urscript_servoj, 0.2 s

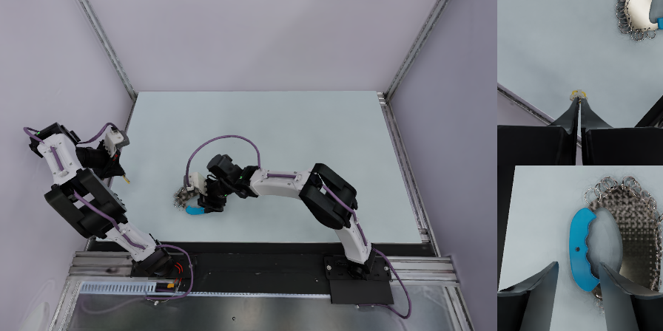R joints 60 121 83 -8 -28 -25, 198 183 57, -11 76 -64, 99 14 -1, 45. L joints 42 97 86 -83 37 95, 267 448 165, 37 -50 -79, -79 -62 2, 1. Camera -171 14 939, 51 2 -86, 2 -100 -2
servoj([1.0471, 2.1173, 1.4546, -0.1418, -0.4954, -0.4366]) # right
rq_move(119) # right
servoj([0.7394, 1.6960, 1.5008, -1.4439, 0.6471, 1.6622]) # left
rq_move(251) # left

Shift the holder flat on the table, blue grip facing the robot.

servoj([1.0641, 2.1454, 1.5053, -0.1572, -0.5165, -0.4708]) # right
rq_move(116) # right
rq_move(255) # left
